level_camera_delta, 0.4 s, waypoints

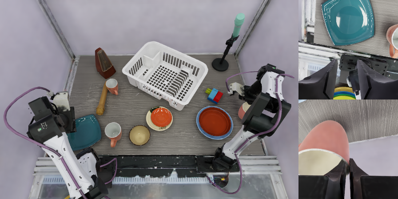R 511 846 463, -7 100 7, 19 -6 98, 6. L -351 710 280, -17 84 52, 98 9 16, 34. Camera 966, -2 87 50, 100 2 0

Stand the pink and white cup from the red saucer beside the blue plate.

R495529489493500507494 L500500499500500500501
